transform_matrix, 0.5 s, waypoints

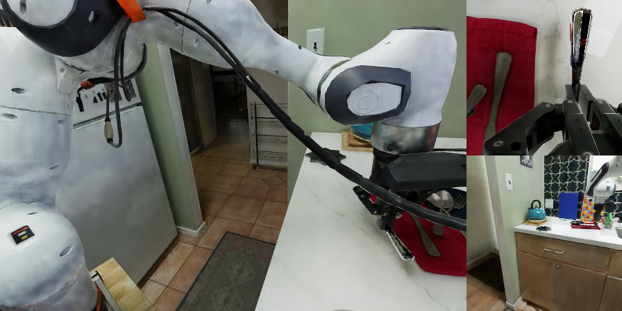R 493 -397 65, 2 -2 -100, -61 79 -3, 12. Camera 39 -438 410, 64 64 -42, 67 -74 -10
matrix: -0.789 -0.614 0.025 0.493 -0.615 0.788 -0.022 -0.397 -0.006 -0.032 -0.999 0.065; gripper: 0.012

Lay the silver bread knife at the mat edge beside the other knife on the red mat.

matrix: -0.898 -0.441 0.004 0.571 -0.441 0.898 -0.002 -0.417 -0.003 -0.004 -1.000 0.046; gripper: 0.000
